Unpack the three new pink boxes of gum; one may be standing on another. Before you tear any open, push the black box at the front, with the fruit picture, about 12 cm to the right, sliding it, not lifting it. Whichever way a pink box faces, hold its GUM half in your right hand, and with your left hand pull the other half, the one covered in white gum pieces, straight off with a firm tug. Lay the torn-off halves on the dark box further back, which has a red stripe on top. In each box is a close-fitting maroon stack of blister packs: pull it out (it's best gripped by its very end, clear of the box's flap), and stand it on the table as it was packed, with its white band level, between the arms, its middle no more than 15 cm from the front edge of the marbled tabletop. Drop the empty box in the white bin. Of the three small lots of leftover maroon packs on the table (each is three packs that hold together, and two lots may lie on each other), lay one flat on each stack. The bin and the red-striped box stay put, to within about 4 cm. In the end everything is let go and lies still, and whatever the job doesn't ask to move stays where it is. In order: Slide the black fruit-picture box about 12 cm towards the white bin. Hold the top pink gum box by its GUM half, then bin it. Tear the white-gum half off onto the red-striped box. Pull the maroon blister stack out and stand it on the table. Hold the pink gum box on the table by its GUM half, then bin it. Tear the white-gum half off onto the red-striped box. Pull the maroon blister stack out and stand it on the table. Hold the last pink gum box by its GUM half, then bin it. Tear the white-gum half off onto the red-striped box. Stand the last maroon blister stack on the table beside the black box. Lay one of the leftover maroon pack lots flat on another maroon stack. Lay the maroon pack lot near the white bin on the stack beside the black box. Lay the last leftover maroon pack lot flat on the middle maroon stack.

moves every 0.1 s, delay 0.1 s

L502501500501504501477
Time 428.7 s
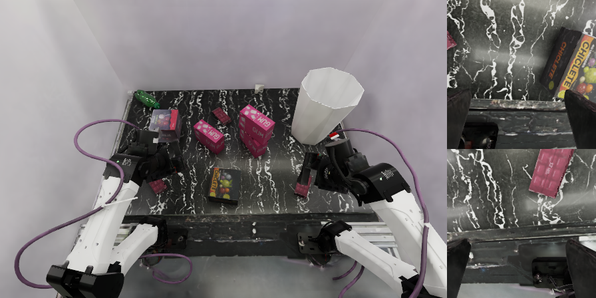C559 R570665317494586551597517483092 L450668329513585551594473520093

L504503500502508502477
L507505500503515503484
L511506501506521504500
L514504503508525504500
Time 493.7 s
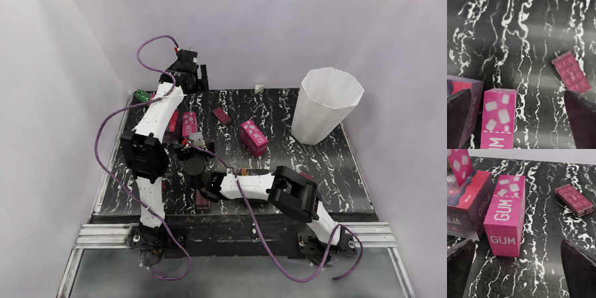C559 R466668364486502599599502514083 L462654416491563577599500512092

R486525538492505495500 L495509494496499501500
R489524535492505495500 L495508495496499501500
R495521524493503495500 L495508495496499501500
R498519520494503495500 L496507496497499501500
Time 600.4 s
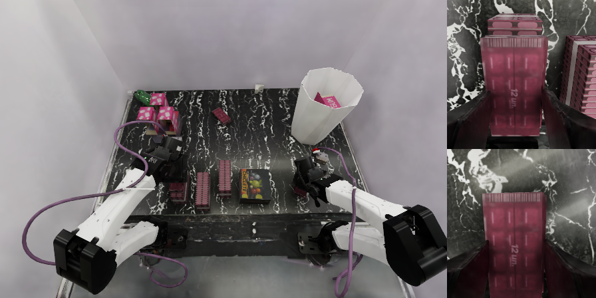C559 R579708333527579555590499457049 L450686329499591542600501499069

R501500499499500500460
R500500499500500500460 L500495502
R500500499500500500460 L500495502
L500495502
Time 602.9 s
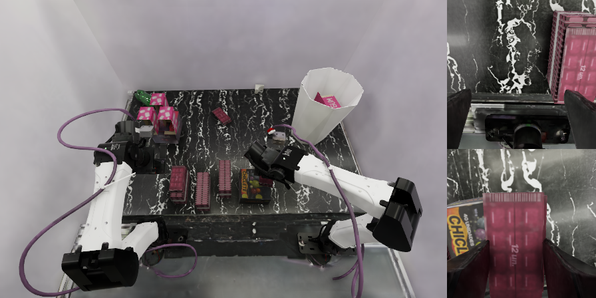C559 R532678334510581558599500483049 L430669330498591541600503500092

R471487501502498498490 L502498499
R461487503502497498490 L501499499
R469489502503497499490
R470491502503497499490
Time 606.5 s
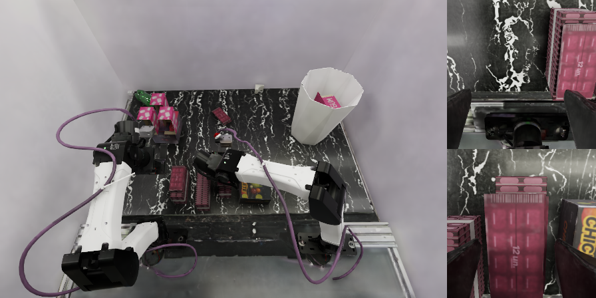C559 R495686337501579561600499500072 L430668330499591541600502499092

hold
R501493500 L506502510503498500500
R501487499 L512504520505496500500
R501483498 L519507532508494500500
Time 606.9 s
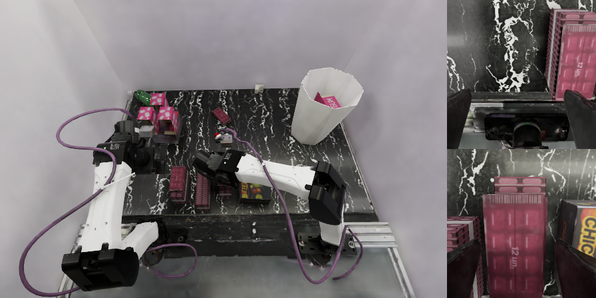C559 R496686337501579561600499500072 L431668331499591542600502499092

R500478498 L524511539509492500500
R499476499 L522513540509490500500
R503476498 L521512542511488500500
R507476497 L521511544512487500500
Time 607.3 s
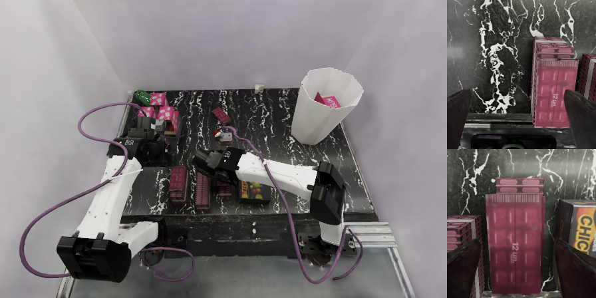C559 R496682337501579561600498500072 L438670340498588548600502502092

R510475496 L522511546513487501500
R508474497 L516509535510489501500
R518471498501500503521 L515508535510489501500
R528469499501500504521 L516508536511489501500
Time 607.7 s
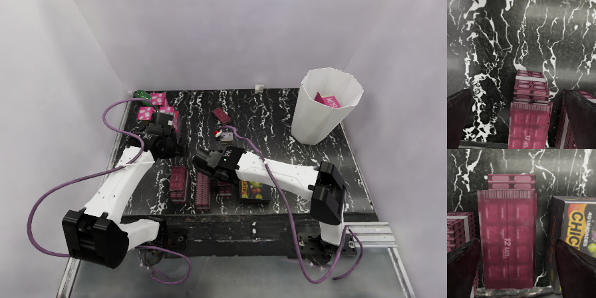C559 R498681336504580560600495500077 L445674352492583556599502510092

R539469498501500504515 L521509542512489502500
R532473501501501504500 L517507534510491501500
R532478502501500504500 L517504536512490501500
R533483500500499504500 L517499539514490501500
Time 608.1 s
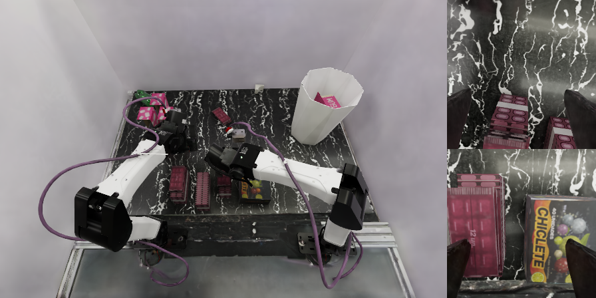C559 R508675336504579562600496499092 L451678361487579559599503517092

R542486499499499503500 L523500545515489502500
R531482500500499505500 L519498538513491501500
R527480500500499506500 L519495540514490501500
R526483498500498506500 L518493541515490502500
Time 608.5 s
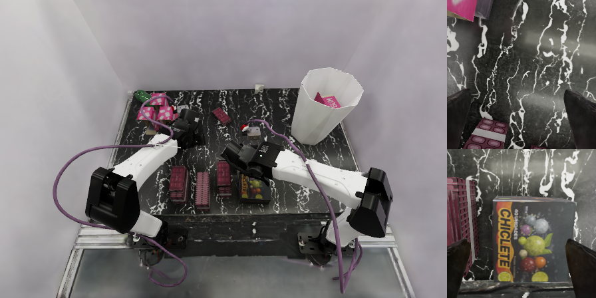C559 R521672336505578562600495498092 L457682370482574564597504523092

R534487497498498504500 L523494547516490502500
R527488498498498504500 L519497537513492502500
R520486498499498505500 L518498535513491502500
R515489497499497505500 L519496537514490502500
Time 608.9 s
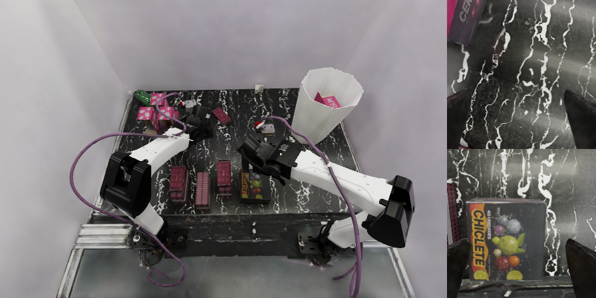C559 R531670336505578562600495498092 L463684380476568569596505529092

R518493496498497504500 L524495544516489503500
R513492497498498505500 L519496535513491502500
R505491497499498505500 L518498533512491503500
R498493497499498505500 L517496534513490503500
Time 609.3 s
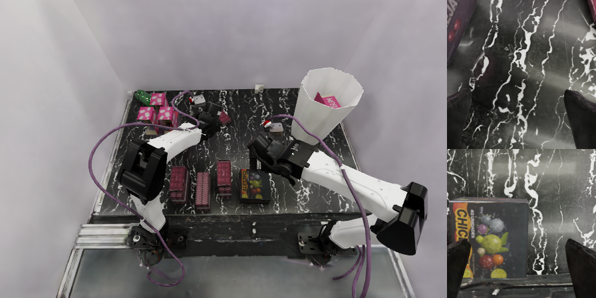C559 R536669336505578562600495498092 L469686390470561573594505535092

R496495496499498505500 L523496542515489504500
R496495497499498505500 L519498532512492503500
R496495497499498505500 L518500530511491504500
R497495497499499504500 L517498531512491504500
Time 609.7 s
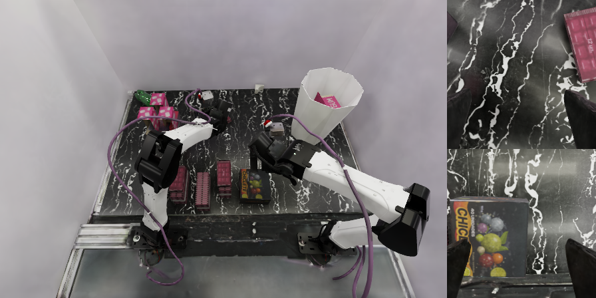C559 R536669336504579561600495499092 L475688400464554576592505540092

R498496499499499503500 L522497539514489504500
R499498500 L518499528511492504500
L516502524509492505500
L514500521509492505500
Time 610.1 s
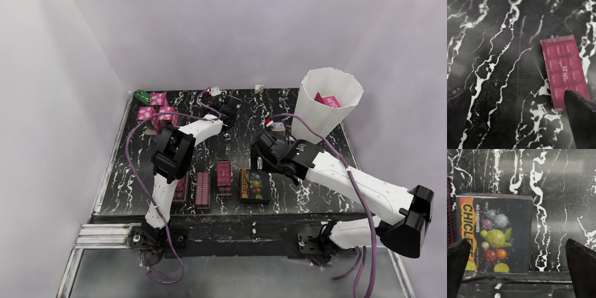C559 R535668335501580560600499501092 L482691411457546578589504546092

L515496525510491504500
L514500520508492505500
L510502512505493505500
L507502507504494505500
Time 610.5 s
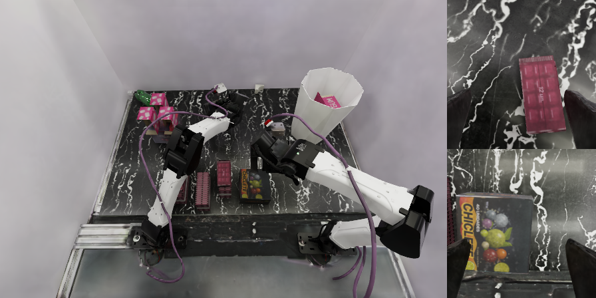C559 R535668335501580560600499501092 L487690419453539579586501550092

L505501505503495505500
L505501504503495504500
L506502503502496504500
L506503502502496504500
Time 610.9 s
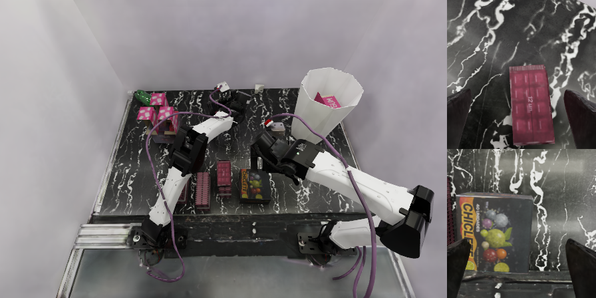C559 R535668335501580560600499501092 L488691423450535579585500553092

L506504501501496504500
L506503501501496504500
L504503499501497504500
L502503496500497504500
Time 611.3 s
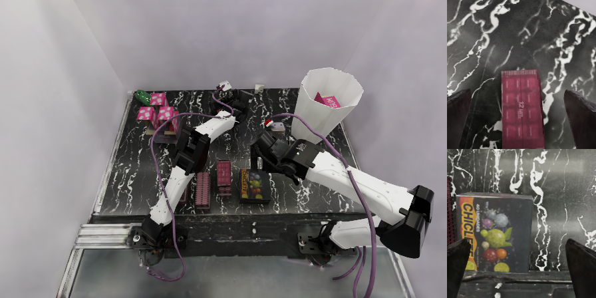C559 R535668335501580560600499501092 L490691426448533579584500555092

L501502494500497504500
L502502494500498503500
L502502494500498503500
L502502494500498503500
